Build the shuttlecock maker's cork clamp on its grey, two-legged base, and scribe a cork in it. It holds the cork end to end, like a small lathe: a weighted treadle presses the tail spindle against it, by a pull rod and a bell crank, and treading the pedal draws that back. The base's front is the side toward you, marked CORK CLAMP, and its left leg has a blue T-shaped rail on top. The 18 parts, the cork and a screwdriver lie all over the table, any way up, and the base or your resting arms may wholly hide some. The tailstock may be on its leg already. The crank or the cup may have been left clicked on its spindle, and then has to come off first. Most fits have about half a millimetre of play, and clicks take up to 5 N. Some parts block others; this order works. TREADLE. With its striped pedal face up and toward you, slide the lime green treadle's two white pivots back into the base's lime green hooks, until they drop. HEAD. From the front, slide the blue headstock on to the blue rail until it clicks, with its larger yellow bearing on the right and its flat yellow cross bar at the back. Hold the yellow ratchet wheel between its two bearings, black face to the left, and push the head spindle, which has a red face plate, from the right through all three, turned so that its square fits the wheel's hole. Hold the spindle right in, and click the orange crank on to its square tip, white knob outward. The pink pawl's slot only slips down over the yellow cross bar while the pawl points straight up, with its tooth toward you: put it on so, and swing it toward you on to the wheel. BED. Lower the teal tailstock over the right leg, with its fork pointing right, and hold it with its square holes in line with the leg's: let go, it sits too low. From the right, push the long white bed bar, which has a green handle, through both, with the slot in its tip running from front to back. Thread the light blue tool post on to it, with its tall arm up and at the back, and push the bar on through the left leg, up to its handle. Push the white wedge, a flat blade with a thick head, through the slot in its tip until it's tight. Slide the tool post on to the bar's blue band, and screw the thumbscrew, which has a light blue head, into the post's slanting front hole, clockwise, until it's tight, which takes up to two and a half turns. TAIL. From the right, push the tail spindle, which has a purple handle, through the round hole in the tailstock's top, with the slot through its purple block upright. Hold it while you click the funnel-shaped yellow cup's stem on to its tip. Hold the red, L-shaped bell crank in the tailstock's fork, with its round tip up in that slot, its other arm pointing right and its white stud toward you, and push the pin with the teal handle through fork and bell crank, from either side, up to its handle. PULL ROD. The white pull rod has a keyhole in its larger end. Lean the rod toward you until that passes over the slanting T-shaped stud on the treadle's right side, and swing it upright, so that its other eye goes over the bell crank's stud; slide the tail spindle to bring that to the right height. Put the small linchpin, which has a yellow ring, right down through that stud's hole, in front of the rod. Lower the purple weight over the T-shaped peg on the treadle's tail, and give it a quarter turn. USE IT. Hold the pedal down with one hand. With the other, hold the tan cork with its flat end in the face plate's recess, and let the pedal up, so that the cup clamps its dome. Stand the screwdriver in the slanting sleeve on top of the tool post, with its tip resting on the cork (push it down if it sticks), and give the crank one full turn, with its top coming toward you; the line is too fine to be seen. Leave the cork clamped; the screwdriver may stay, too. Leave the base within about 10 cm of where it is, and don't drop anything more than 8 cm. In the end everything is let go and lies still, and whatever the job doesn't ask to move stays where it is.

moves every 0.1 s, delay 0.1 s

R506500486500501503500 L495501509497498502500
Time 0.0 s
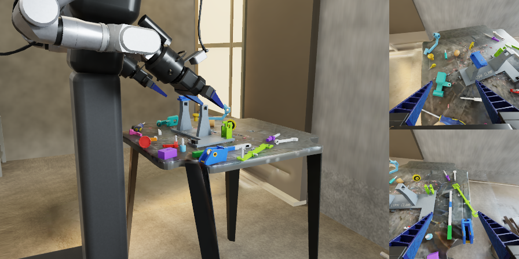C512 R513539516570558542554496416104e411477453 L469542617579558520525499403103e354479585

R511501472501502505500 L490501519493497505500
R515499468500502504500 L490499524493497505500
R514501467500503507500 L492498520493496505500
R514503466501505511500 L491500515492495507500
R513502469501505509500 L494499512493495506500
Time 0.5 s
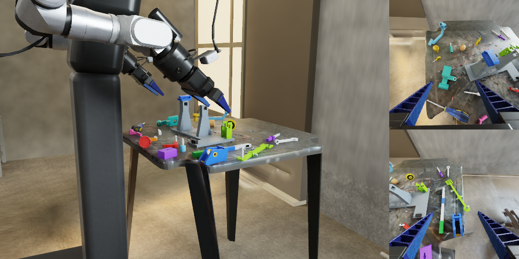C512 R518539503564565541550504414104e420472442 L464543625571568516532489406103e354479594

R511502473500506511500 L494499510492494507500
R508505474501507515500 L493500508489493508500
R507503481501508515500 L495499507489492509500
R503505485500509515500 L495500505490492510500
R500504495500509515500 L498500500490492509500
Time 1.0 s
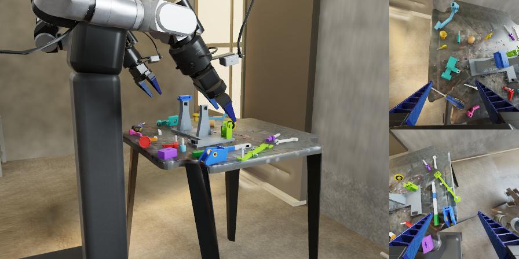C512 R521541491551579535535518408104e434468432 L459545629557581511547478415103e359484603

R499504499499510515500 L498501497491491509500
R496503507499510514500 L500500494491491510500
R493504511499510514500 L501500492491491510500
R489504519499510514500 L503500489492491510500
R488503523499510514500 L502502485492490511500
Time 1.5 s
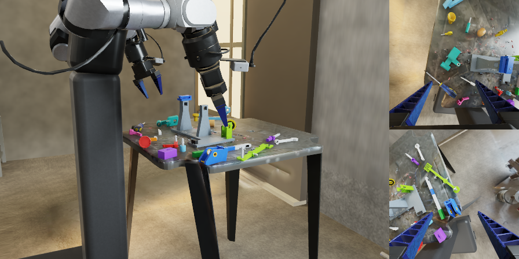C512 R518544492535590526513523404104e447473433 L457545627541591505564475428103e369491610

R486503529498509513500 L505501482493491510500
R485503532498509512500 L507501480493491509500e528507523
R488502526499506508500 L506501485495494506500e518499526
R489501525498504506500 L506501484497496507500
R486502529498506507500e529511520 L508501476496494508500
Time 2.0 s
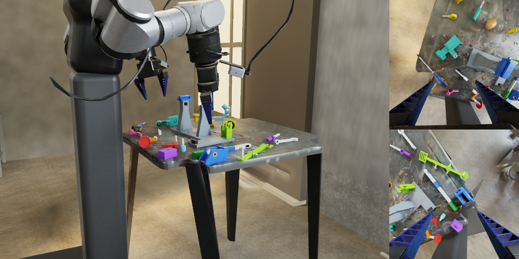C512 R511545505518596519491521403104e462484442 L459546618524597498579479443103e382497619

R486502532499505507500e531508519 L512500473496495506500e529499524
R491502518498502504500 L507500484498497504500e517492526
R492501516499501503500 L502500496
R492501516499502503500e519499508
R493500516e522495506 Le500490516
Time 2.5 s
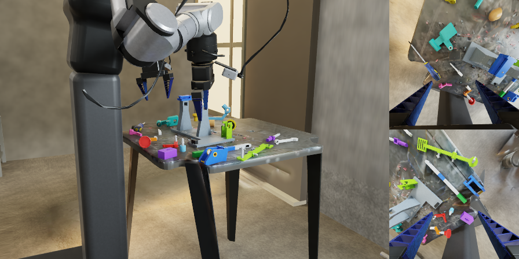C512 R505546517510598515482517403104e473489450 L462546609515599495585485450103e393497626

R495500511499501501500 Le500487522
R496501510
R497501508499501501500e516493503
R497501506e519489499 Le501486520
R499500504 Le502481526
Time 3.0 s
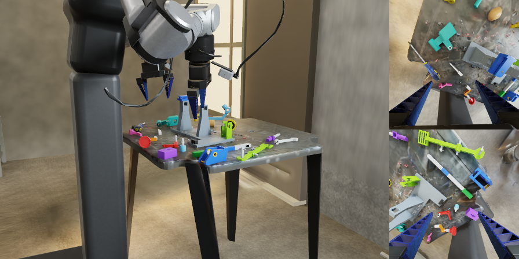C512 R502546524508599514478515404104e482487453 L462546609515599495585484450103e393494631

R497500505500500501500
R497500505
R497501505499501501500e515491501 Le503483520
R498501503e517487499 Le504480524
hold
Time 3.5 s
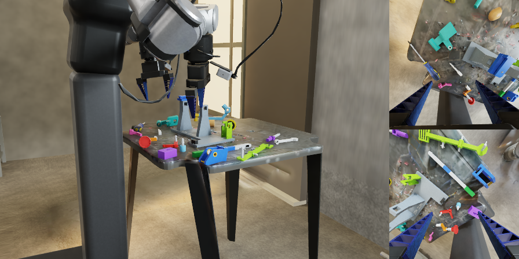C512 R501546526507599514477515404104e486485454 L462546609515599495585484450103e394489638

hold
hold
hold
hold
hold
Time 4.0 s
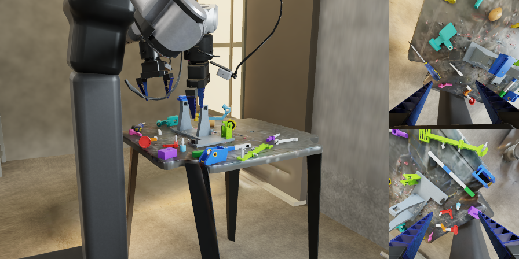C512 R501546526507599513477514404104e488484454 L462547609515599495585485450103e395486640

hold
hold
hold
R504501500500508502481 L502500514
R508501501500516503481 L505500528
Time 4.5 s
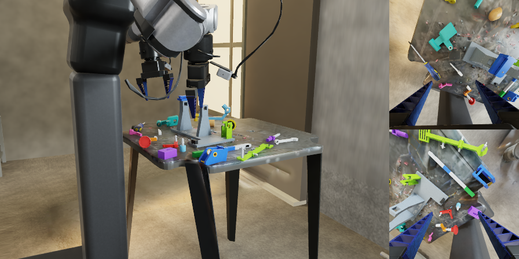C512 R501546526506599513475514404100e488483454 L462546610515599495585484450103e395485641

R511501501500517503471 L506500538
R511502501500514502480e509494501 L506500537e498479517
R511502500499513502489e511491500 L506500536e499479516
R516502501499515502489 L504500523
R519503502500518503490 L501500507
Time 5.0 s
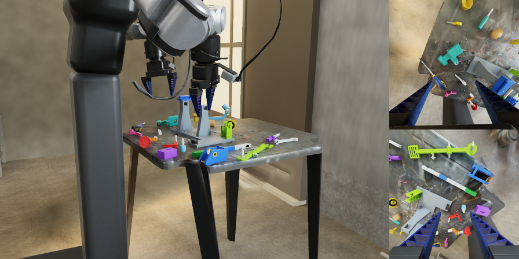C512 R506547527505599511451512414068e490483455 L465546625515599495585485450103e394478648

R521503502500519503485
R522503502499519503490e510496507
R522504502499519503485e512495507
R524504501499519502490
R522505502499519502485
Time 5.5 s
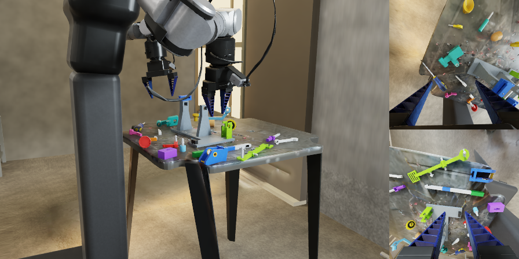C512 R518549528503600509422508438043e494483459 L465546627515599495585485450103e393477648

R523504503499519502490
R523505502499520502494 Le501495504
R524506502499520502500e510496510 Le501495504
R523506502499519502500e511495510
R524506502498519501500
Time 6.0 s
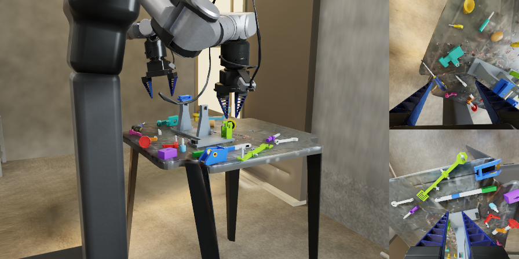C512 R529551529502600507405504470031e497484465 L465546627515599495585485450103e393476649

R522507503499519502500
R522507502499519502500
R523509501499520501500
R522509503499519501500
R521510503498519501500e508498516
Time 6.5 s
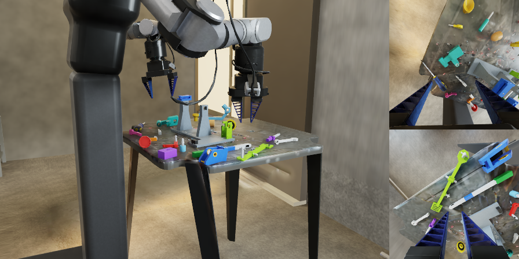C512 R540555530501600504400501502031e500484472 L465546627515599495585485450103e394476649

R520510503498520501500e508497517
R517512501498518501500
R513512501499515501500
R510510501499512501500
R507509501499509501500
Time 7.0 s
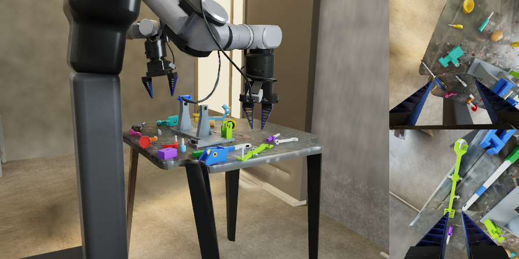C512 R549561531500600501407499536031e503484480 L465546627515599495585485450103e394476649

R505508501500507500500
R503507500500506500500
R502506500500505500500
R501505500499504500500
R502505501499504500500
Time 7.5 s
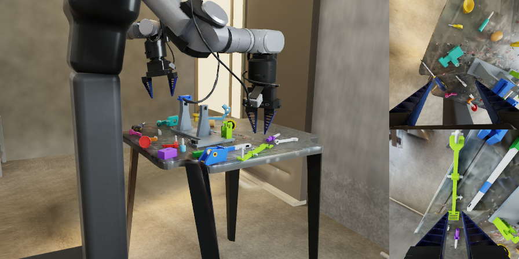C512 R552565531499600500412499547031e503484483 L465546627515599495585485450103e394476649

R502505501500504500500
R502505500500504500500
R501502500
hold
hold
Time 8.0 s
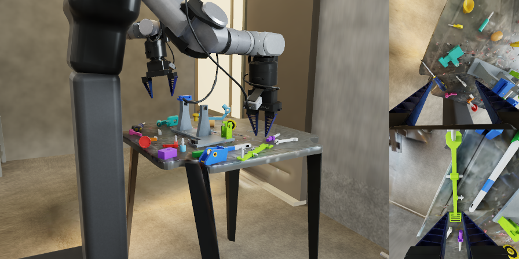C512 R552567531499600500415499552031e503485485 L465546627515599495585485450103e394476649

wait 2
R500507501
R500514501
R499517499
R499515498
R499512499
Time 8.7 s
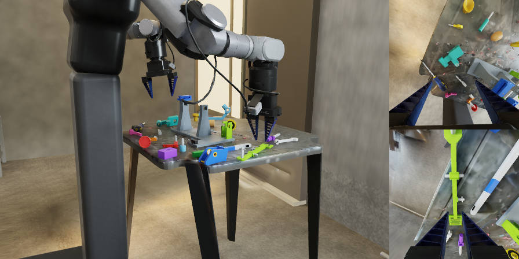C512 R553571532499600500415499552031e503485487 L465546627515599495585485450103e394476649

R499510499
R500508500
R500507499
R500506500
R500504499
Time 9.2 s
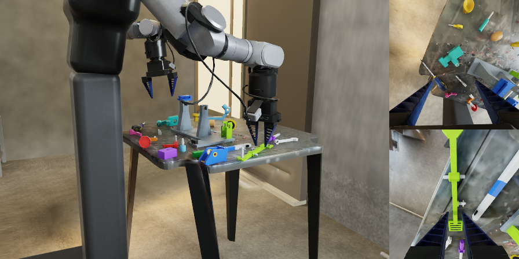C512 R552576532499600500415499553031e502486489 L465546627515599495585485450103e394476649

R499504500
R500506500
R499505500
R500502499
hold
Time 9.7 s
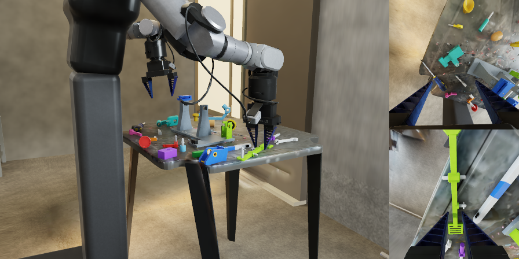C512 R552578532499600500415499553031e502486490 L465546627515599495585485450103e394476649

R500501499499500501469
R500501500499500501469
R499500500500499500483
R499500499500499500492
R500501499500500500491
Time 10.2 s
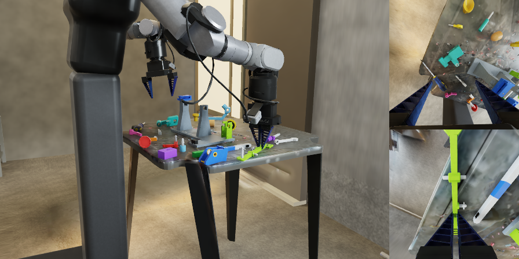C512 R552578532499600500415499552010e502486490 L465546627515599495585485450103e394476649

R500501500500500500491
hold
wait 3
R500488500 L510492503497492500500
R500477500 L520484505494485499500
R501471501500495500491 L525483506493482499500
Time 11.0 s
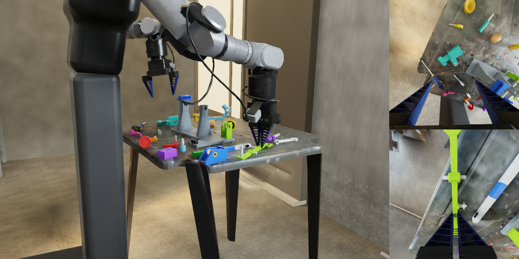C512 R552575531499600499415499552010e502486489 L467544627515599493589483457103e395476649

R499472502500491500491 L523487502492482500500
R497477503500486500491 L523490500492483500500
R495481505501481500491 L522491500493482500500e514500502
R493485505501480500491 L522492499493482500500e514499503
R492486504500481499491 L521494498492483501500
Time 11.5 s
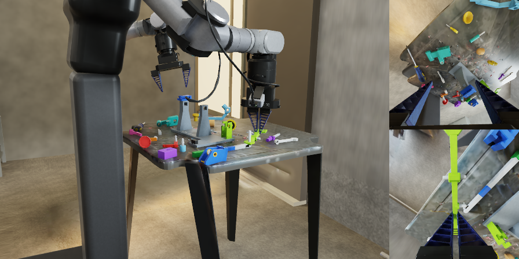C512 R550564533498600499405498530010e504483484 L479538627519597485598480492103e403478649

R490488505500481500491 L521495495491483501500
R489489505500481500491 L521495496492483502500
R489490505500481500491 L520496495492483502500
R489490506501480500491 L520497495491483502500e513501499
R489490506500481500491 L519498494491483502500e512500500
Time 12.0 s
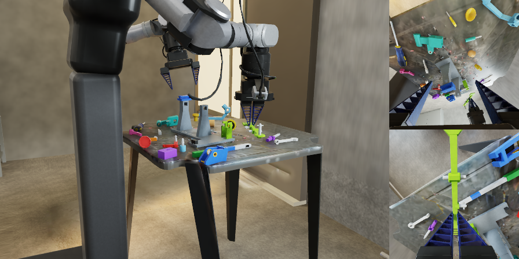C512 R544559535498600499400498495010e505482482 L490536624522595477595484526103e411481647

R488491506500481500491 L519499495492483503500
R487492507500481500491 L519500493491484504500
R488492505500481499491 L519500493491484504500
R488492506501480499491 L518500492491484504500
R487493506500481500491 L518500493491484504500
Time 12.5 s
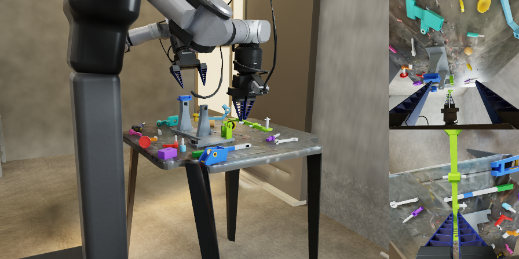C512 R538556538498600499407498464010e506481481 L499535621525592470585495553103e417483646

R487494506500481500491 L519500494491483504500
R487494507500480500491 L519501493491483504500
R487494506500480500491e507491500 L518502492490484504500
R487494506500481500491e507490500 L517502493490484505500
R488495505500481499491 L517502493490484506500e512502495
